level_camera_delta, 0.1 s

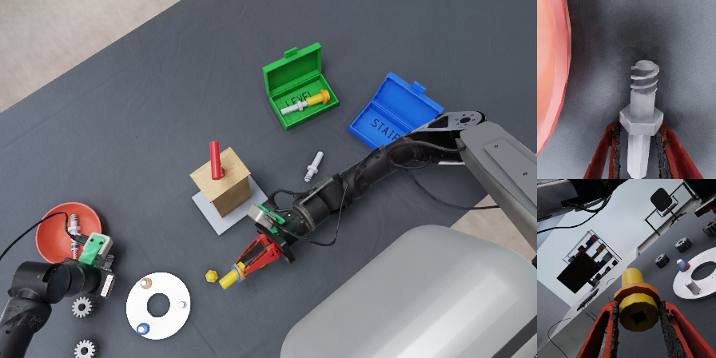R -42 793 55, -78 -10 -62, -49 70 51, 25. L -363 906 36, 2 100 8, 95 0 -30, 27. Camera 919, 0 96 28, 100 0 0

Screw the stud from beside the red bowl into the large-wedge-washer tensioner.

R499498501501500501481 L500501500500500500473
